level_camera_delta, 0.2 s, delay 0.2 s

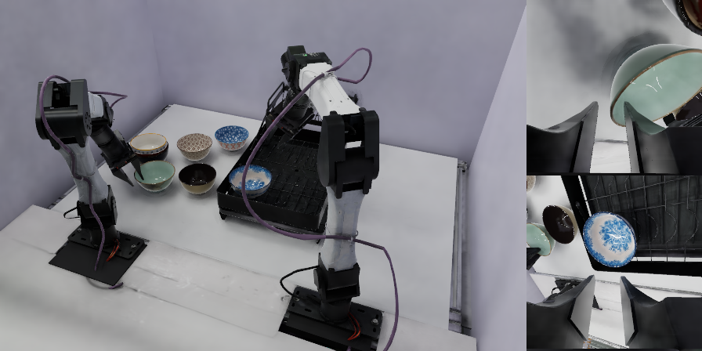R 35 568 914, -18 88 43, 76 41 -51, 29. L -381 762 999, 30 94 17, 82 -35 46, 30. Camera 820, 0 60 80, 100 0 0

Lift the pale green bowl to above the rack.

R500500500500500500501 L502504502499499501501
